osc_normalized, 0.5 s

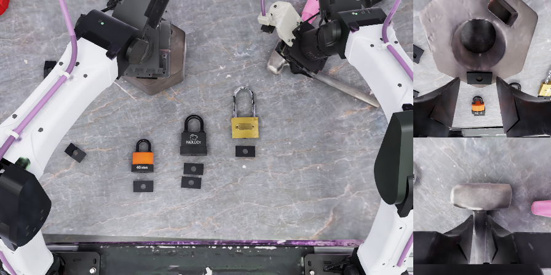R 436 -198 20, 14 41 -90, 90 -43 -5, 22. L 397 117 94, 32 0 -95, -3 -100 -1, 59. Camera 142 -6 851, 15 0 -99, 1 -100 0

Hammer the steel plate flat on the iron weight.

[0.018, -0.006, 0.002, -0.005, -0.005, 0.001, 1.00, -0.003, -0.006, 0.000, 0.000, 0.000, -0.003, -0.36]
